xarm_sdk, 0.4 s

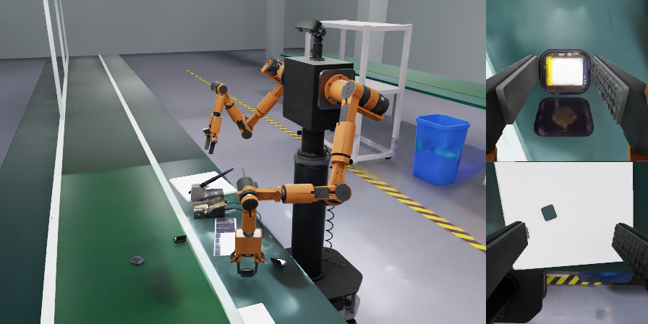R 378 -399 186, 25 2 -97, -1 -100 -2, 72. L 485 462 43, -10 -32 -94, -95 32 -1, 49. Camera 938 1681 912, -32 -88 -34, -94 34 0
right.set_servo_cartesian([377.9, -398.9, 185.9, -178.7, -14.7, -0.8])
right.set_gripper_position(848)
left.set_servo_cartesian([484.6, 462.1, 42.9, -179.3, -19.7, -108.8])
left.set_gripper_position(569)

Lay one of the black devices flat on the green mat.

right.set_servo_cartesian([376.0, -397.7, 185.0, -178.6, -14.7, -0.7])
left.set_servo_cartesian([418.5, 370.3, 56.9, -179.6, -19.8, -113.7])
left.set_gripper_position(454)
